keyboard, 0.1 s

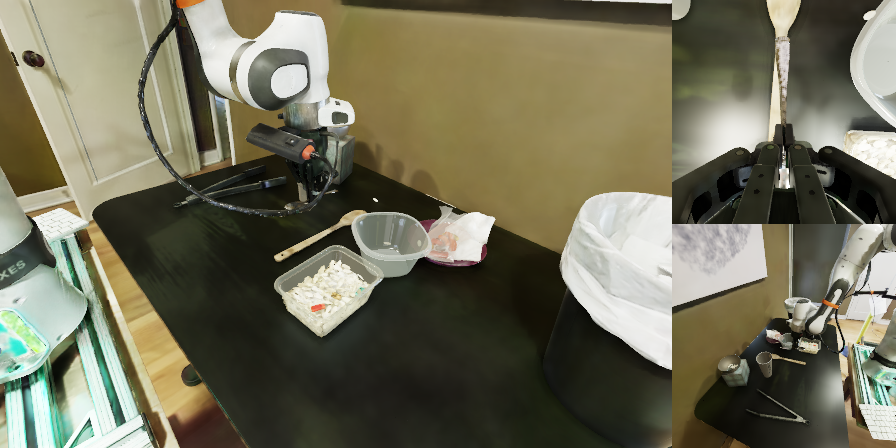R -31 362 655, 7 99 8, 76 0 -65, 6. Camera 496, 3 55 84, 100 -6 0

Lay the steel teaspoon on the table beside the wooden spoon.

> a11 f1 w8 x5
